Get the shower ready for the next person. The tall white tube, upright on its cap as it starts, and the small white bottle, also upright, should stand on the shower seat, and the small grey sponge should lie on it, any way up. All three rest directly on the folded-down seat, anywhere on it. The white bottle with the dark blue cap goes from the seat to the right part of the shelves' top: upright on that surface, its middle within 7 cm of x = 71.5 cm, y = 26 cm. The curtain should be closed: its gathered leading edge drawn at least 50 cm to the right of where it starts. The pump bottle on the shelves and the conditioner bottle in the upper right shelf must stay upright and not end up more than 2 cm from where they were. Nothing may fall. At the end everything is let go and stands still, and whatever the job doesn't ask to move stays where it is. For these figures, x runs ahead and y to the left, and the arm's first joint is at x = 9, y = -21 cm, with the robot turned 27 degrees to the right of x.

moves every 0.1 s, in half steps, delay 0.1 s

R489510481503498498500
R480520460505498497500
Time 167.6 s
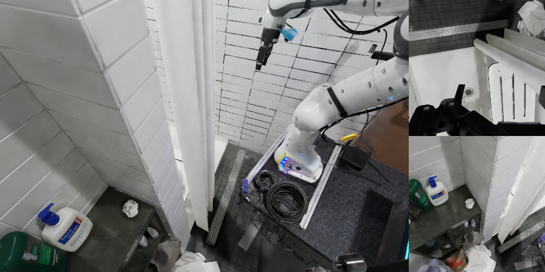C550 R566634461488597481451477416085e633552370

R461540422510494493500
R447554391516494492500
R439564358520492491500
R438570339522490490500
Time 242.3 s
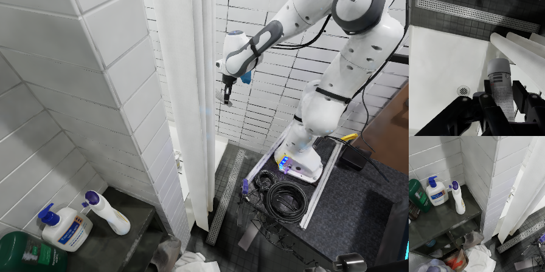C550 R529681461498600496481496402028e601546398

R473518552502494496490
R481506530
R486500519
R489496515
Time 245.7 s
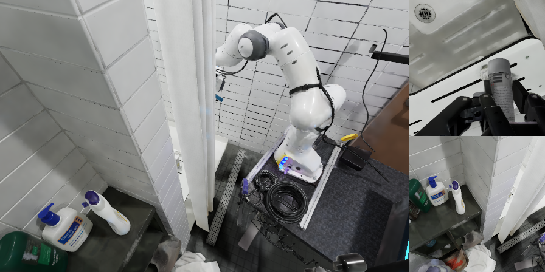C550 R488740482466587465560491420028e556594444

R437634376475462541490
R437634376477464540490
R435636377475466539490
R437626393480474531490
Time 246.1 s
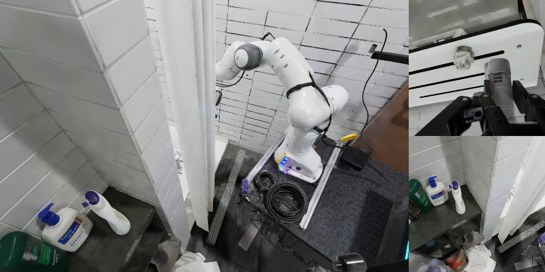C550 R480759461461575446577495436028e555612451

R441618410485482525490
R452604436493490514490
R459594451498494508490
R471580471
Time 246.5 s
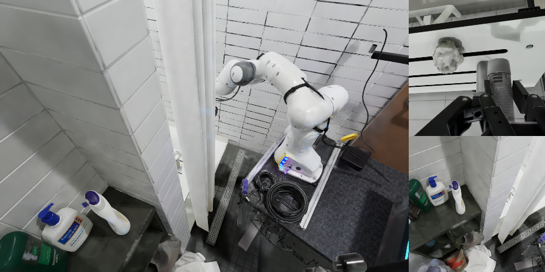C550 R472775446458565437583499444028e553632450

R480570485
R489550498
R495534503
R501520504
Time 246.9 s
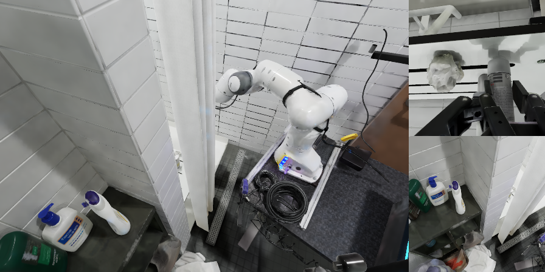C550 R469783443457565437583501444028e551641448

R501512502
R503508498
R504506495
R504506495
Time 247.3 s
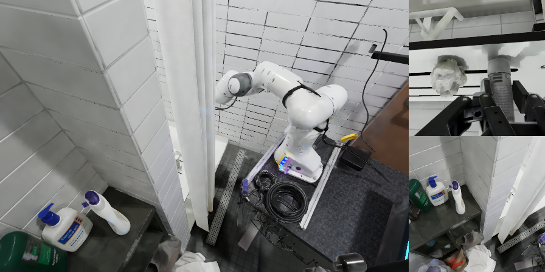C550 R468784444457565437583502445028e551643447

R505504497
R503502501
hold
R501498504
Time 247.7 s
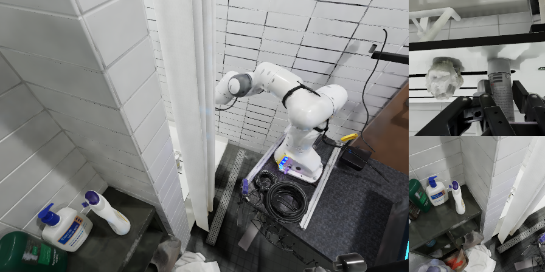C550 R469785443458565437584501446028e551644447

hold
hold
hold
hold
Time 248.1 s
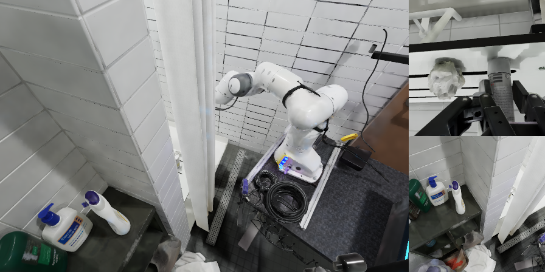C550 R469785443458565437583500445028e552644448

hold
R502502499499500498540
R502500499499500498540
R502500499500500500540
R502500499500498500532
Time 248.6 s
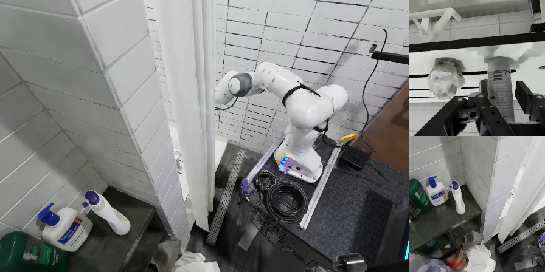C550 R469785443458565437583500444041e552644448

R512484514500498500523
R522468529500498500515
R537428550502498499506
R550392563505496497500
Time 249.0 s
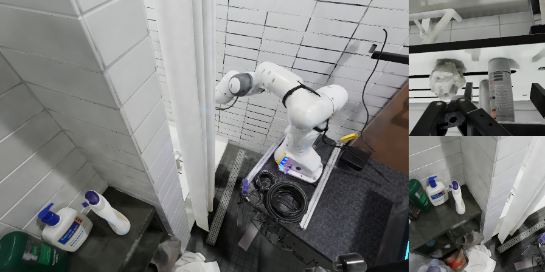C550 R469784445457565437583501444068e553642449

R559346554510492493500
R565312538514486488500
R567290517519484485500
R570278503523482480500
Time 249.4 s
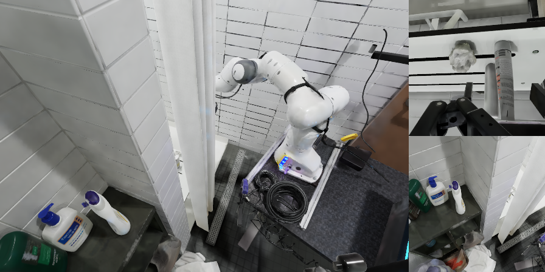C550 R472767456459568440584503446068e556626452

R574276495526484478500
R579280495529484478500
R584286491529490478500
R586288487529496478500
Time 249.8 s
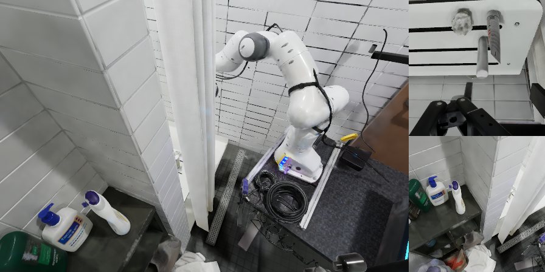C550 R477736458468576444588503453068e559596447

R589290481524504479500
R591290474523510480500
R596292466519520482500
R598294460516528484500
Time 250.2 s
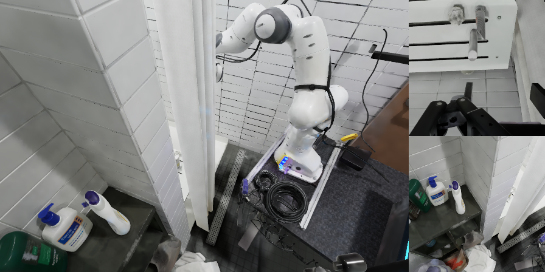C550 R484708458474585454588501452068e567570432

R604296451513538487500
R607298444512544489500
R609304436510554490500
R610306427508562494500
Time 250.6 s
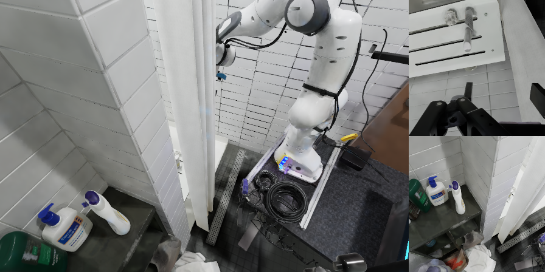C550 R495680455473589463578498438068e582552410

R607310420506566498500
R604312415504568502500
R590316405502568513500
R577322397499568520500
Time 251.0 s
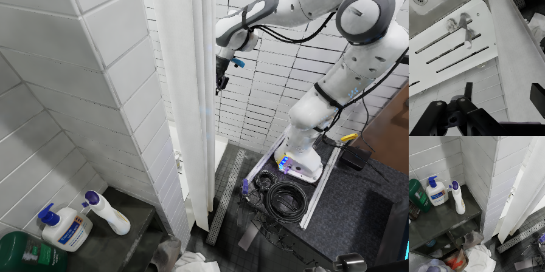C550 R508653447468591476555497417068e603546382

R555332382495564535500
R541340373492562544500
R524356368489556556500e666670300
R514368367490550560500e655696322
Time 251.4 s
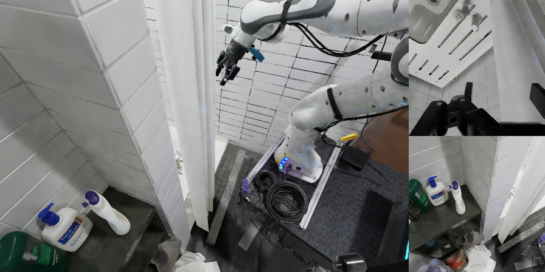C550 R514629433451586487526501404068e624556353

R507398386491540554500
R503424406494532548500
R504456439496520534500
R503476469497512524500
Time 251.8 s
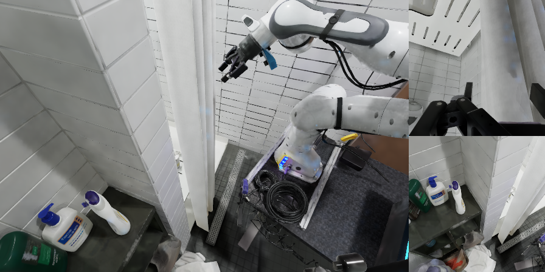C550 R515614418432573495507500400068e640576334

R499486488499506516500
R494488495497504514500
R491486497498502511500
R489486495498502511500
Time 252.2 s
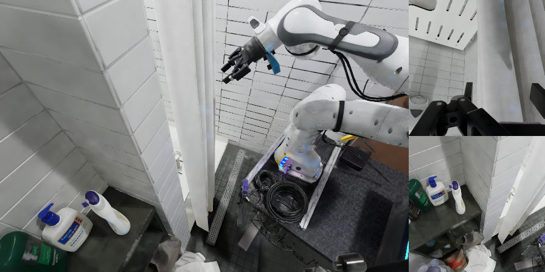C550 R516613415429570498503500400068e644584330

R492488496498500508500
R495492493500500507500
R499496496
hold
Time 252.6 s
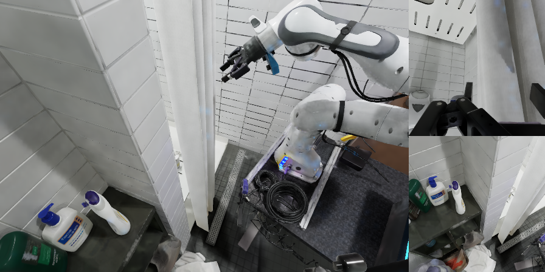C550 R515612415426567498503499400068e645584331

hold
hold
hold
hold
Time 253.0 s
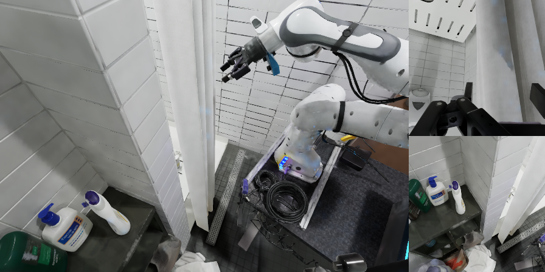C550 R515612415425566498502500400068e646585330

hold
R484514501
R468528500
R451546499
R441558499
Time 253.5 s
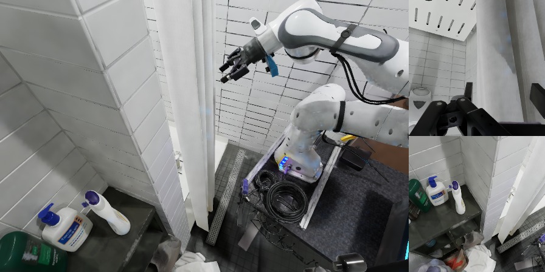C550 R513613415424565499502500400068e646584331

R440558500501496494500
R442554501500496493500
R448544502499496496500
R451536502
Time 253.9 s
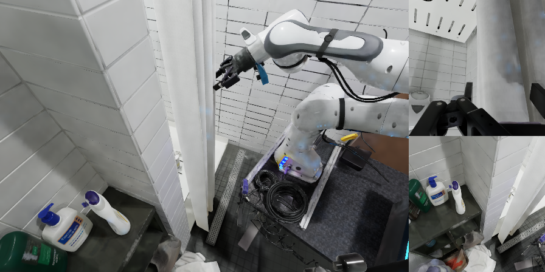C550 R507621414425566500501501400068e643578335

R461520500e460450523
R470510499e466464514
R478502500
R483496504
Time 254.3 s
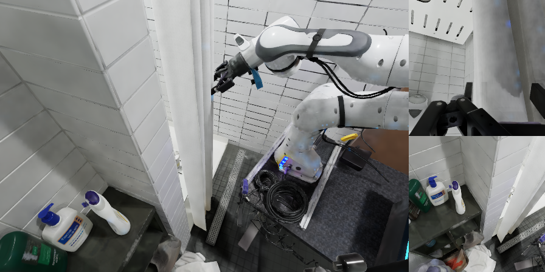C550 R503625414425566498502500400068e640573338

R486494505
R487494506
R488496508
R491500508
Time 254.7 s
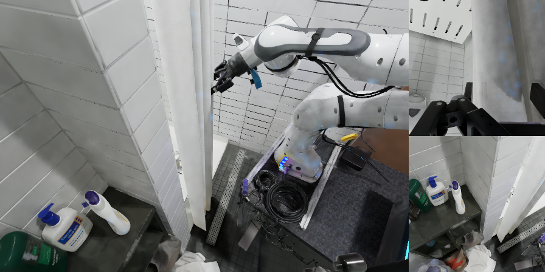C550 R502624414425566498503500400068e640572338

R496502505
R498502501
hold
hold
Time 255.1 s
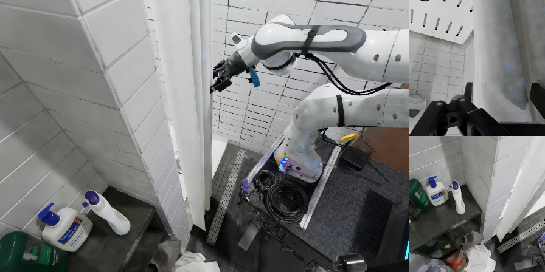C550 R501625415426567498503500400068e637570339

R503500498
R503500498
R503500498
R503500498
R503500498
R503500498
R503500498
R503498498500500500480
R503498498500500500480
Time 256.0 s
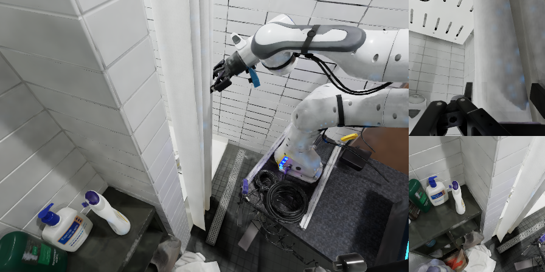C550 R501625415426567498503500400067e637570339

R503500498500500500483
R503502498499500498492
R511502517499500498493
R518502536499502498494
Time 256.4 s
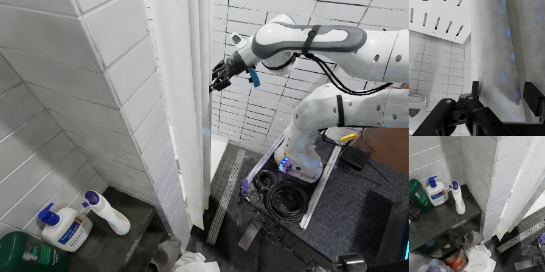C550 R501624415426567498503500400054e637570338

R527502561499504498494
R534502581499506498490
R535502587499506498490
R531502585499506498490e460468513
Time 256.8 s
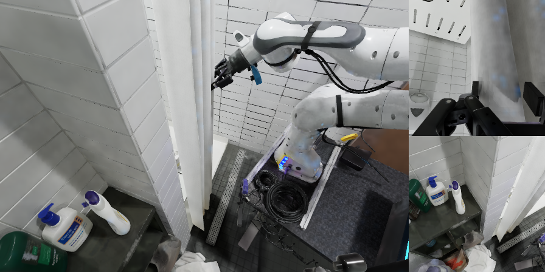C550 R504624420425566499502500400055e636570338

R520502564499506498490e467472513
R512502545499504496490
R503502529
R501502523
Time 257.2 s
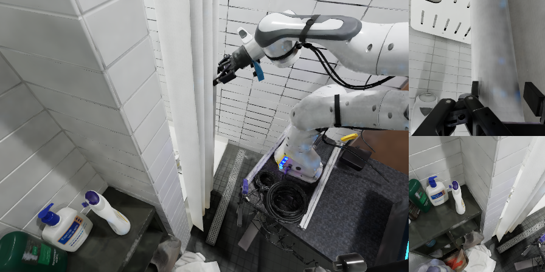C550 R507624427425566500500501400055e633568337

R502502521
R502502521
R500502517
R499502513
